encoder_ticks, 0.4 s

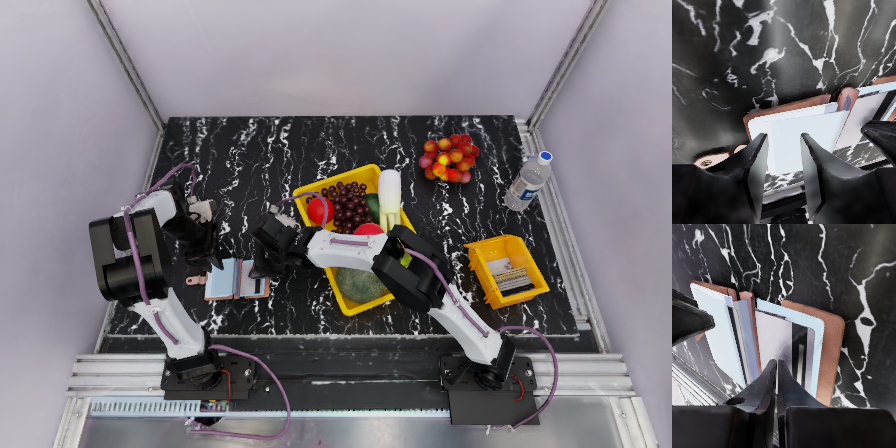R joints 62 135 99 -14 -3 67, 239 230 22, 25 59 -77, 2 -80 -61, 0. L joints 14 104 61 -50 17 12, 259 331 23, 3 -29 -96, 6 -95 29, 26. Camera -172 14 963, 50 1 -86, 0 -100 -1
2753,3587,3177,1884,2010,2806,0,2210,3226,2740,1475,2241,2179,26

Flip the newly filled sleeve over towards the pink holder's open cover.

2752,3590,3171,1875,2012,2804,0,2207,3214,2752,1447,2274,2169,25
